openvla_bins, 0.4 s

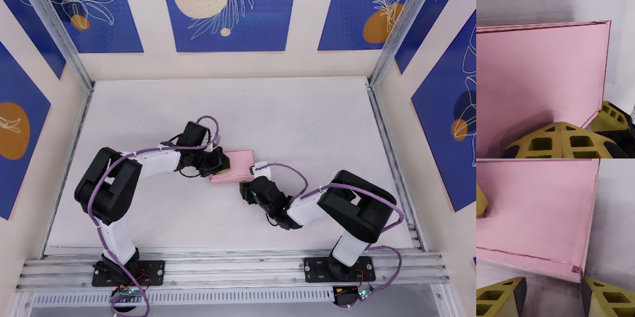R 43 79 1037, -34 -35 87, 94 -19 29, 43. L -31 30 1030, 71 23 66, 69 -39 -61, 0. Camera 955, 0 -51 -86

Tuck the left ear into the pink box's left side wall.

123 128 128 128 128 128 119 128 128 128 128 128 128 0
